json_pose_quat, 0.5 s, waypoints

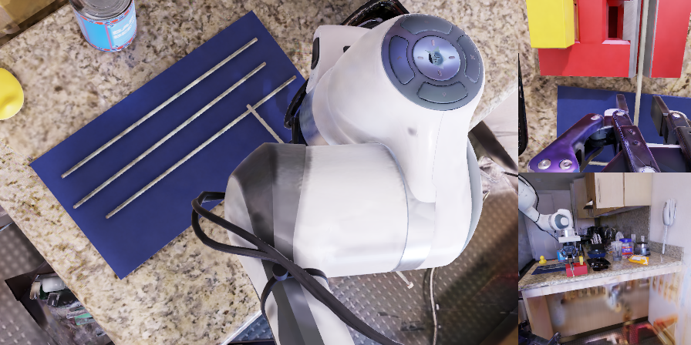R 550 23 74, -3 -3 -100, -68 74 0, 29. Camera 455 200 708, 10 -19 -98, -2 -98 19
{"arm": {"position": [0.550, 0.023, 0.074], "rotation": [0.017, 0.363, -0.932, 0.008], "gripper": 0.029}}

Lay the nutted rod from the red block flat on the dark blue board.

{"arm": {"position": [0.548, 0.026, 0.052], "rotation": [0.004, 0.359, -0.933, -0.002], "gripper": 0.030}}
